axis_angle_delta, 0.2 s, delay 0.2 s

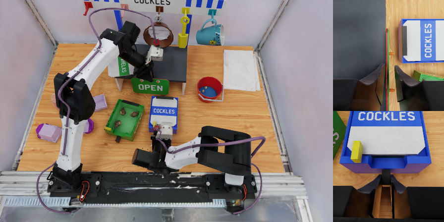R 199 -34 22, 93 -5 -36, -6 -100 -1, 14. L 416 13 145, -9 -74 -67, -100 7 6, 19. Camera -112 -39 855, 46 -1 -89, 0 -100 2

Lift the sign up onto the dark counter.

right position: -0.4 -0.7 -0.1; rotation: -0.58 -0.64 -0.50 1.6; gripper: 0.0
left position: 0.3 0.2 0.6; rotation: 0.04 -1.00 0.00 1.9; gripper: 2.0
